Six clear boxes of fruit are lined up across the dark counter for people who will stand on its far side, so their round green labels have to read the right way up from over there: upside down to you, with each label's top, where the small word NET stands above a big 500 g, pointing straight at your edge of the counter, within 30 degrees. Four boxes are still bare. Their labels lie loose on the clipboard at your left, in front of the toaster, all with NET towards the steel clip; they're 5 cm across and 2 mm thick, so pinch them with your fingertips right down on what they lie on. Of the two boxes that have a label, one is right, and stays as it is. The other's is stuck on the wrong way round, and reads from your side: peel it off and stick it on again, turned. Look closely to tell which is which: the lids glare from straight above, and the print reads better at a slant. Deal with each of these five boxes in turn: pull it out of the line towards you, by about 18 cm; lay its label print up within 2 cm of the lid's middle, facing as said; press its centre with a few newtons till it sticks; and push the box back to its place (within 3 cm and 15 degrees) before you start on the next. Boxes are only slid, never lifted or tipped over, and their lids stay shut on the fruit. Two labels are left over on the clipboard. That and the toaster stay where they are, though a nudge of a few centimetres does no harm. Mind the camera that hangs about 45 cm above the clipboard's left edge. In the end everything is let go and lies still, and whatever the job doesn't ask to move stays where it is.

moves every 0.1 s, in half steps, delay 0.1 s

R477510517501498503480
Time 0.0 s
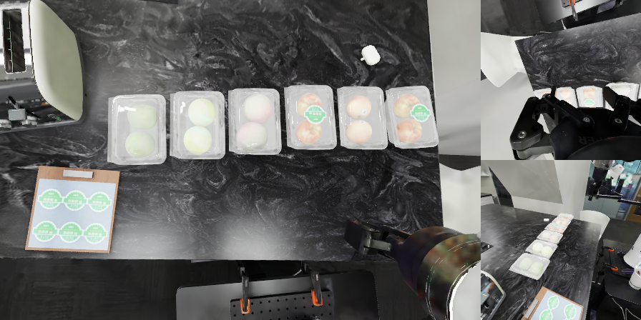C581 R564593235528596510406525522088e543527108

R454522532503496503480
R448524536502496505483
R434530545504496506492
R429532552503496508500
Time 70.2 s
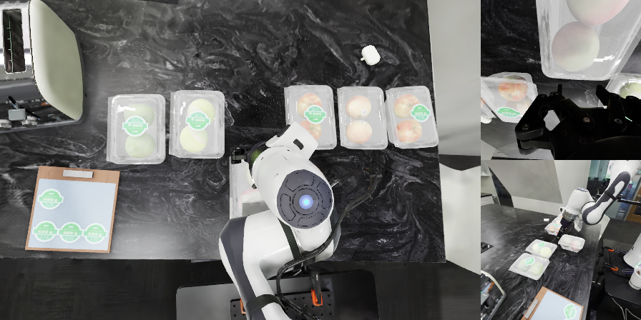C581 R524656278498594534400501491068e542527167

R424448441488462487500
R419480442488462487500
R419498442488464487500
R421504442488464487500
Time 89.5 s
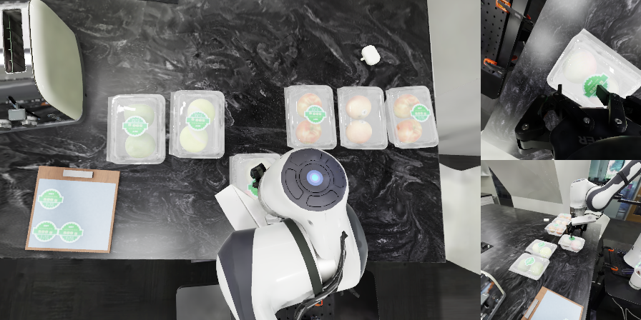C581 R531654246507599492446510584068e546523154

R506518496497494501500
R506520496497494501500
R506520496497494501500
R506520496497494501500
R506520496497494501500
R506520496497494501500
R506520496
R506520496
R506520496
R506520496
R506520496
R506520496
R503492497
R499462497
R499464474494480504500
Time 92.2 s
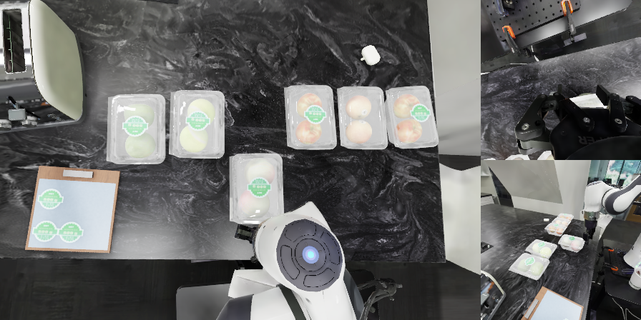C581 R529656222504599488403507523068e550521137

R491562531495452518500
R490548560495468513500
R490530584495480509500
R487514602495490507500
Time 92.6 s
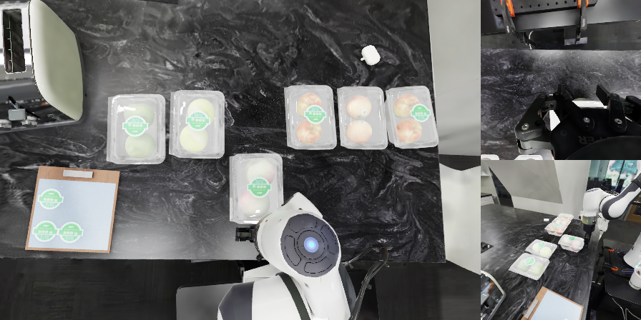C581 R529663225501599488400502502068e548522145

R486508610496494505500
R487504613496496505500
R489504613496496505500
R492502612494496504500
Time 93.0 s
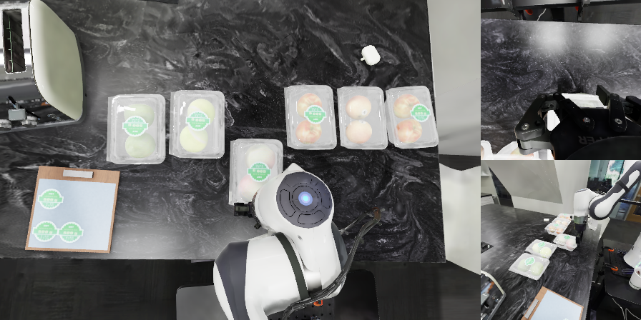C581 R528664240501599489400501500068e545524157

R492502612494496504500
R494502600493496506500
R496502601493496506500
R497502604493496506500
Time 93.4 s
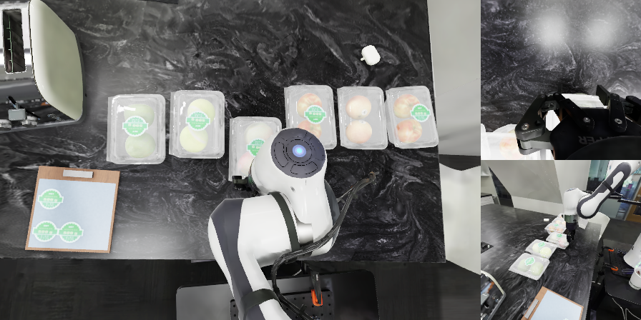C581 R527665254502599488400502499068e541528168

R496500607495498507500
R494500611495498507500
R494500583495496507500
R492500555495496507500
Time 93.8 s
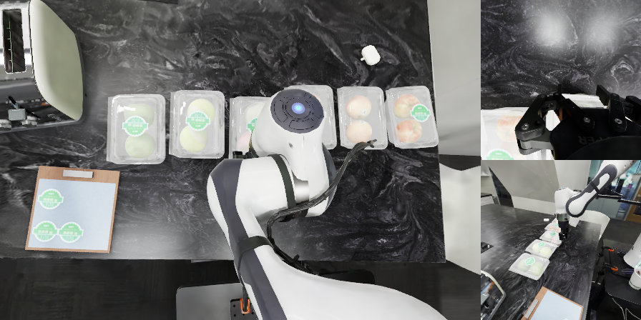C581 R528665267502599488400502498068e539532177

R492458521497498507500
R491412496497498507500
R510382508505498508500
R530364522512498507500
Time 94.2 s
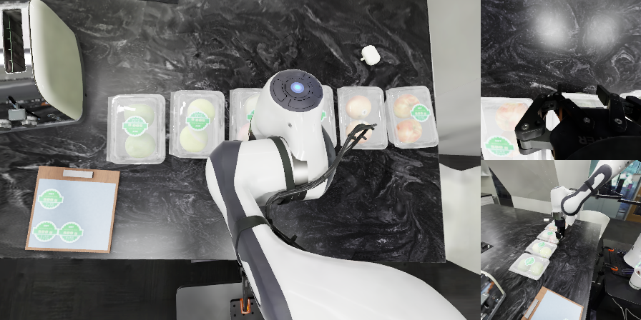C581 R527662272502599488400502498068e539533179

R556396534512498507500
R575434539511496504500
R582470542509494504500
R581492550508494501500
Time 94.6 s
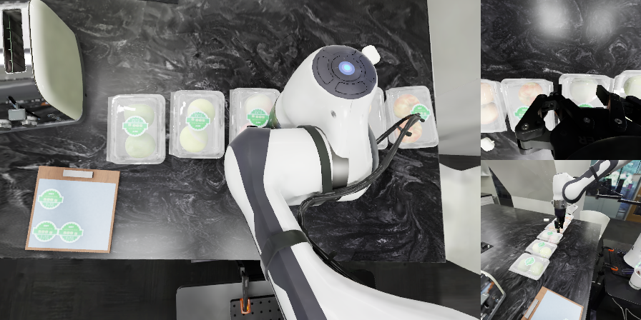C581 R534648278500600496400500499068e542530174

R578498560510494502500
R575502567512494502500
R574504571514494503500
R573504573514494503500
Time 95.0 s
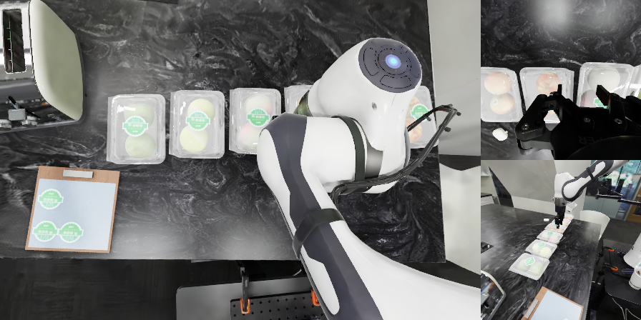C581 R547647285501600502400501499068e545531176

R570502574513496505500
R570502574513496505500
R572500576513496505500
R572502576515496506500
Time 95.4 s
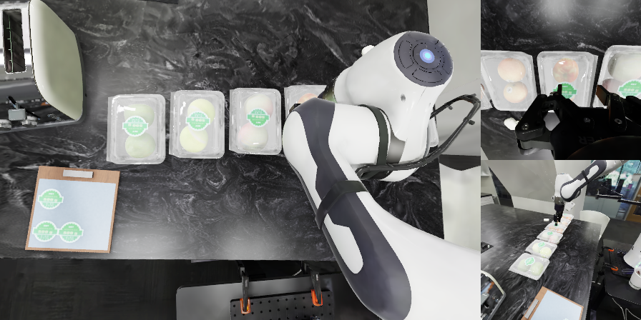C581 R559648294501600509400502498068e547534181

R571502578514496508500
R571502578515496506500
R573502579515494506500
R571502578515494506500
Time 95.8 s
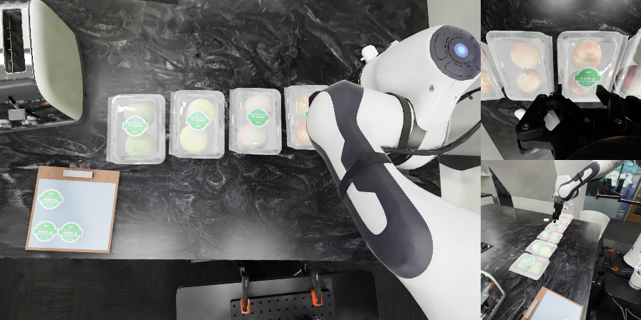C581 R570649303501599515400501498068e550537186

R570502580515494506500
R570500580515496506500
R569500582515496506500
R568500581517494506500
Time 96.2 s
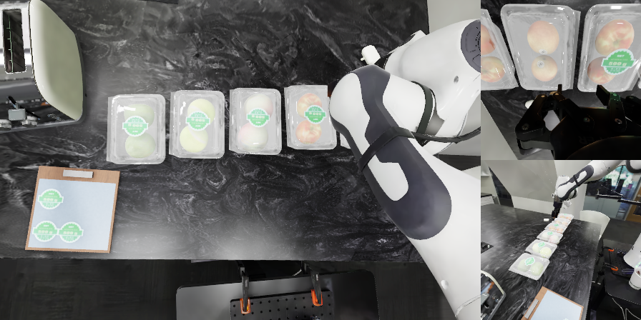C581 R582650312501598521400502498068e554542191

R562500579515494506500
R548500565512494507500
R539498560512496507500
R531496554512494507500
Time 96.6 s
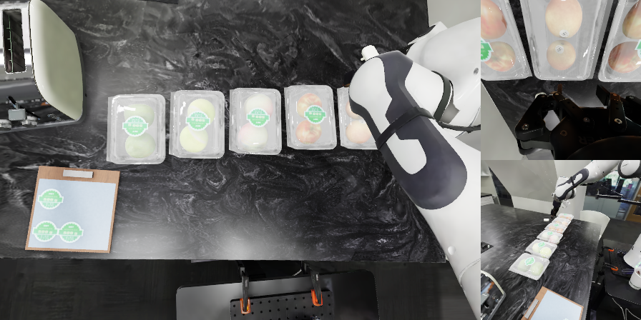C581 R592651320501596526400502498068e558547196

R526494549511494506500
R524494543511494506500
R519494539509496505500
R516494536509496505500
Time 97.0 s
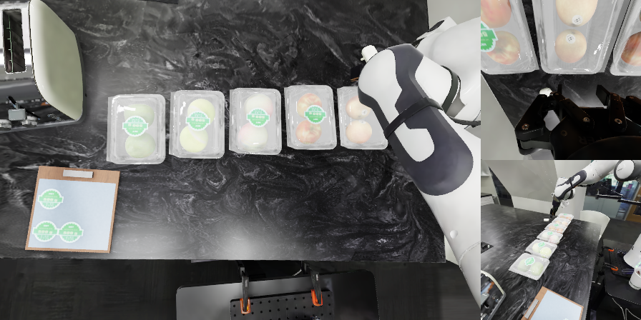C581 R597651325501596529400502498068e560551199

R513494533509496505500
R513494533509494505500
R514492531509494505500
R513492528509494505500
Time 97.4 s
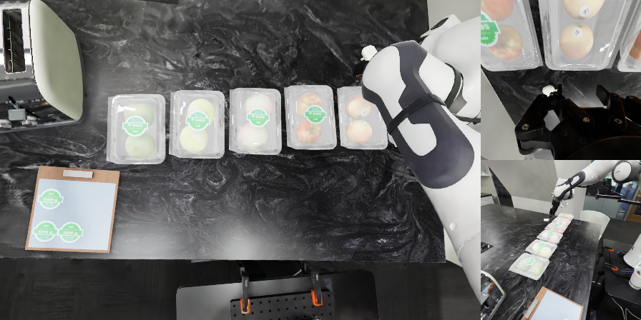C581 R599651327501595531400502498068e562553200

R508492524507496505500
R503492520507496505500
R499492519506496507500
R498492516506496507500
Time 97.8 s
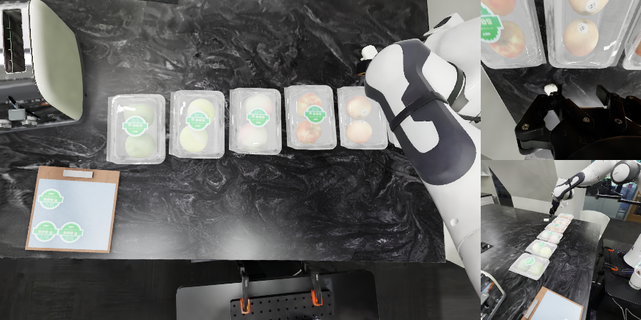C581 R601652328501595532400502498068e562554201

R498490516506496507500
R499492513505496504500
R501496509
R499498504
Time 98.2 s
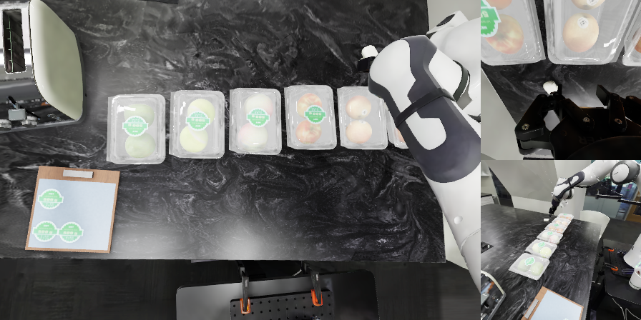C581 R601650330499594534400500497068e563554201

hold
hold
hold
hold
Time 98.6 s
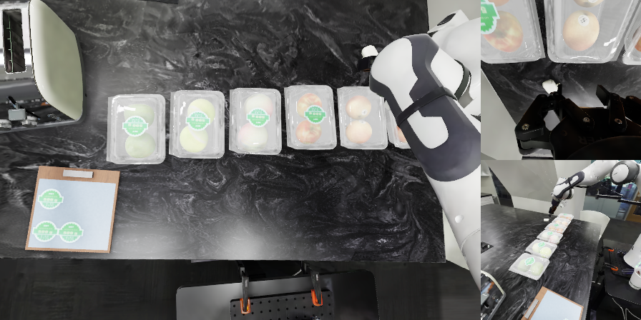C581 R600650331498594535400499496068e564555202

hold
R504530500
R506558500
R507584494
R504596489
R501572458
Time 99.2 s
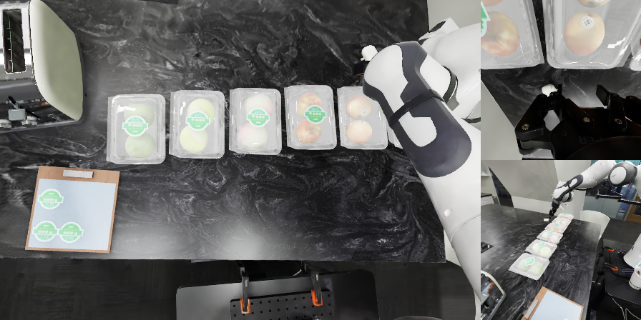C581 R601658330498594534400499496068e564557203

R497540428
R494512408
R491492389
R486482375
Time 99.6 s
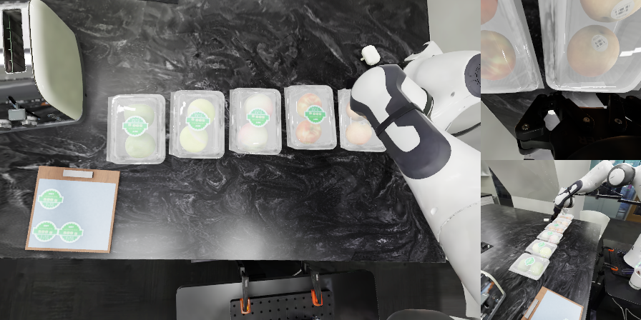C581 R602667325499593536400500497068e565557203

R483482363
R482486356
R481488354
R481490358
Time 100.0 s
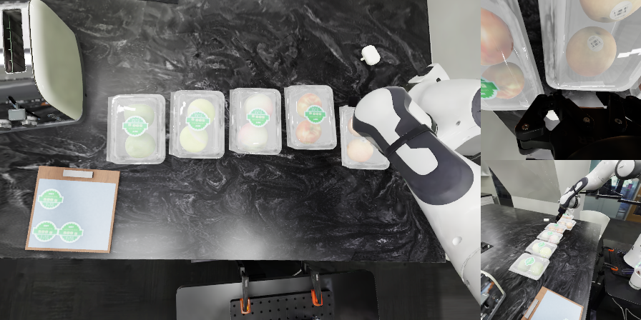C581 R603667312498593536400500497068e566549196

R481488364
R481488375
R482488389
R483490414
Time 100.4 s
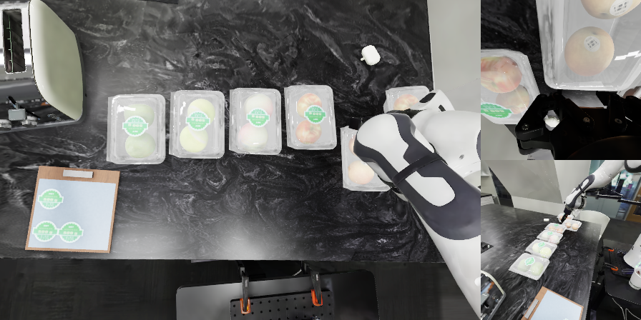C581 R602666298498593535400499497068e566541188

R485490426
R486492435
R487492437
R489494440
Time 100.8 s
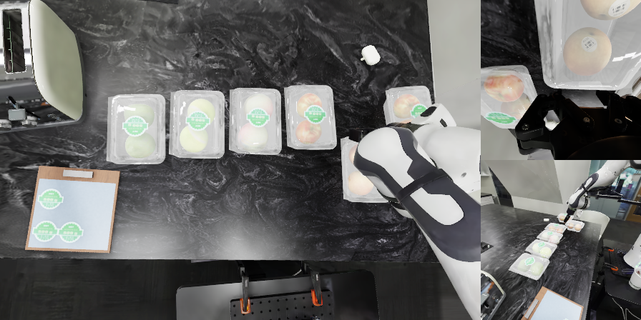C581 R601666291498594535400499496068e565538184

R490494443
R491494445
R490494447
R490494447
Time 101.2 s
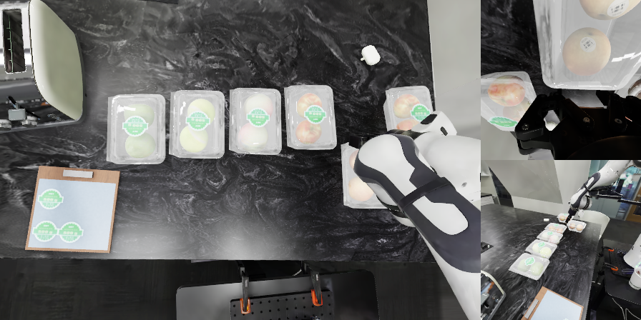C581 R601666288498594535400499496068e565537182

R490492453
R490494460
R490494464
R491494469
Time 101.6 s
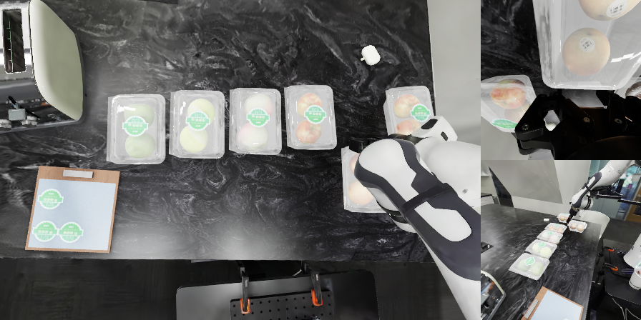C581 R601666285498594535400499496068e565536181

R492494469
R492494471
R493494474
R494496481
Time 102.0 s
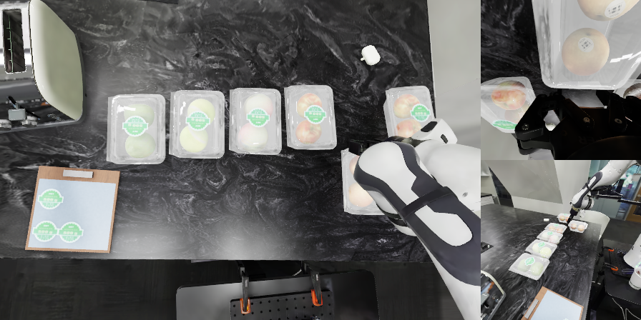C581 R600666283498594535400499496068e564535179

R498496489
hold
hold
R500502504
